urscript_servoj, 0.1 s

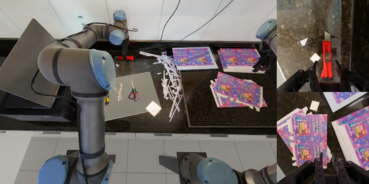R joints -115 -117 -80 -74 88 -90, 541 -711 175, -1 0 -100, 91 -42 -1, 28. L joints -95 -138 -65 -68 89 -93, 756 101 39, -1 0 -100, 100 -3 -1, 50. Camera 77 -9 771, 44 0 -90, 2 -100 0
servoj([-2.0097, -2.0376, -1.4016, -1.2942, 1.5422, -1.5740]) # right
rq_move(172) # right
servoj([-1.6560, -2.4076, -1.1399, -1.1843, 1.5478, -1.6269]) # left
rq_move(108) # left

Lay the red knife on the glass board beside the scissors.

servoj([-1.6591, -2.4409, -1.1411, -1.1487, 1.5476, -1.6358]) # left
rq_move(120) # left
